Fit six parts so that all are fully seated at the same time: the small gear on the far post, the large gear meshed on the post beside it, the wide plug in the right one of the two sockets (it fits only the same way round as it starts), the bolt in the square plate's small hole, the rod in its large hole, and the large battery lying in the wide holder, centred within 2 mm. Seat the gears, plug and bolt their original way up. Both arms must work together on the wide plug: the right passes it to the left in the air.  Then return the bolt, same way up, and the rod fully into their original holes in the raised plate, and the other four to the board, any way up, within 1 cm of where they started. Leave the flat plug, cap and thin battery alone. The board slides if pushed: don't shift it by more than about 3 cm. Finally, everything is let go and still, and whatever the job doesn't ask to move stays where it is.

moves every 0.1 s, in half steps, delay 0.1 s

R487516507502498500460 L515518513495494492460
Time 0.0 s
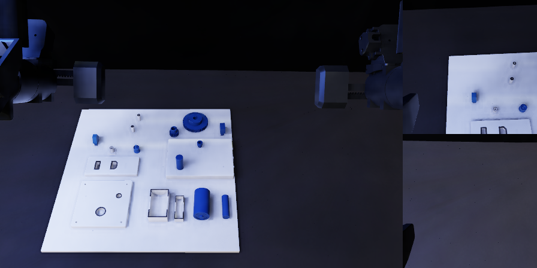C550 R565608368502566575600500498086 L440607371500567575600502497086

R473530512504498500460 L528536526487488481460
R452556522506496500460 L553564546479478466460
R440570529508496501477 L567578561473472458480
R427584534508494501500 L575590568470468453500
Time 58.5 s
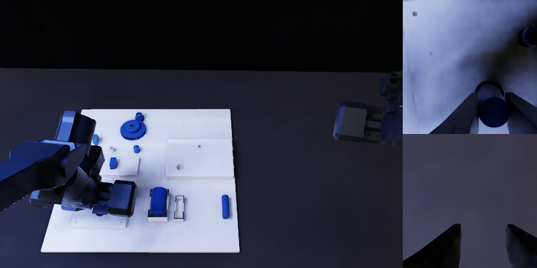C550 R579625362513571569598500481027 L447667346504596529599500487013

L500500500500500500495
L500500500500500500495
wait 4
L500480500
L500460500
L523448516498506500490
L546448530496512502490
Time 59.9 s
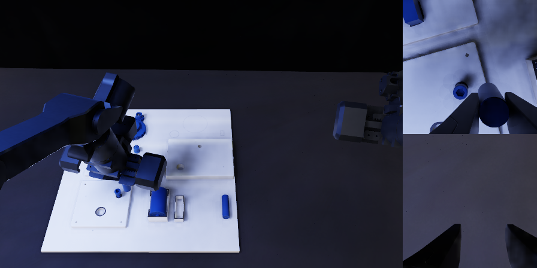C550 R579625362513571569598500481027 L463657357507597523596500472013

L595506564492526501490
L590514559492526503490
L565522543496518504490
L542524527498510502490
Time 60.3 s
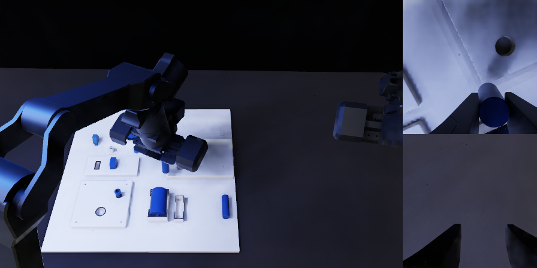C550 R579625362513571569598500481027 L483660370508598516589500454013

L517514511
L506504504
hold
hold
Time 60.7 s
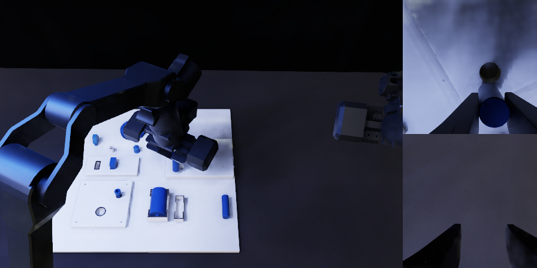C550 R579625362513571569598500481027 L485662371508598516588500453013

hold
L506500506
L509504511
L511506511
L509506511500500502490
L506506506
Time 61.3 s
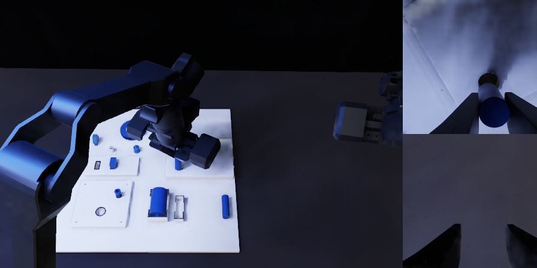C550 R579625362513571569598500481027 L487663373508598515588500453013

L504504504
L502504502
L502504502
L502504502
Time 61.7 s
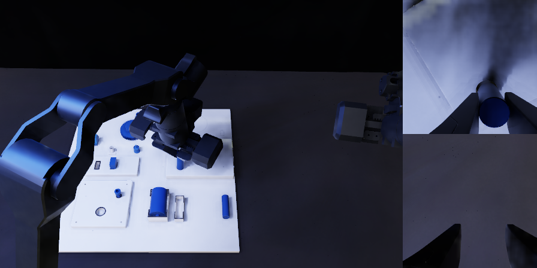C550 R579625362513571569598500481027 L488664374507599515588501453013

L502502502502500498490
L500502500506500496490
L498504496510500495490
L500506496510500495490
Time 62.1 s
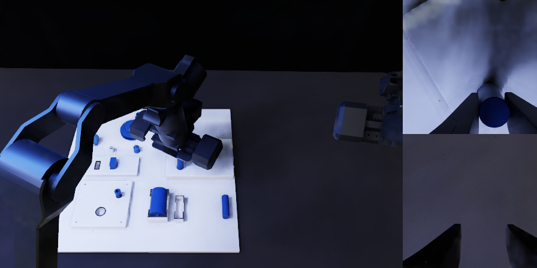C550 R579625362513571569598500481027 L488665374509598518588501453013

L498508496508500495490
L500512498508500495490
L498516498508500497490
L500510498
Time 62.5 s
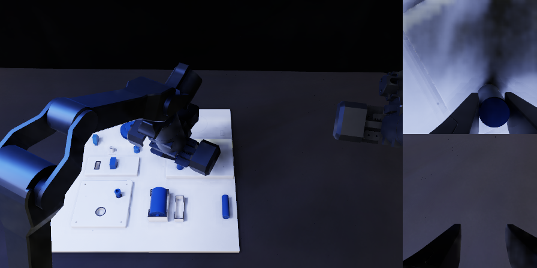C550 R579625362513571569598500481027 L487667374512596524588501453013

hold
hold
hold
L500502498500500500517
L500502498500500500517
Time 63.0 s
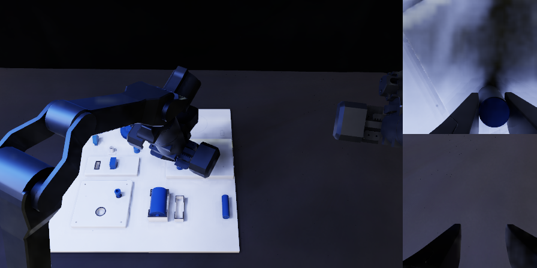C550 R579625362513571569598500481027 L487667374513596526588501453014

L500502498500500500515
hold
hold
hold
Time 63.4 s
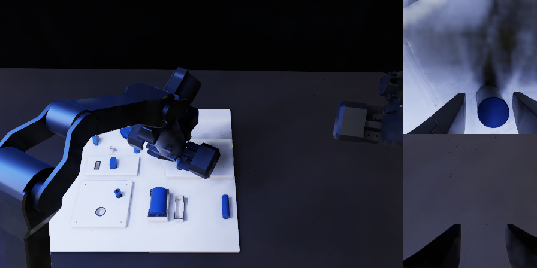C550 R579625362513571569598500481027 L487668373512596526588501453028

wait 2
L498476498
L496452496
L466448477500492500500
L435460459500486500500
